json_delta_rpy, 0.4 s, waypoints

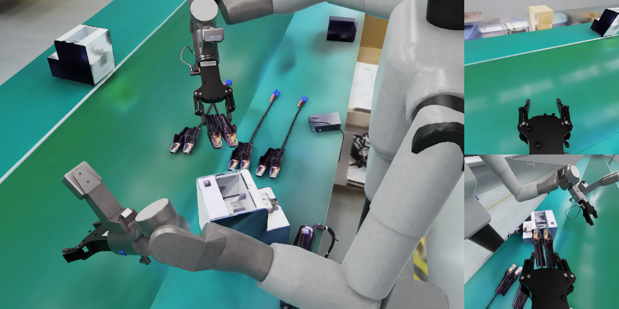R 416 -1 204, -38 73 -57, 89 45 -1, 51. L 575 338 114, 79 -22 -57, -27 -96 0, 70. Camera 136 787 797, 23 -73 -64, -96 -29 0

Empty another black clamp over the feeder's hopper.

{"right": {"position": {"x": -18.3, "y": 41.9, "z": 2.9}, "rotation": {"roll": 5.7, "pitch": -10.5, "yaw": -0.5}, "grip": 0.13}}
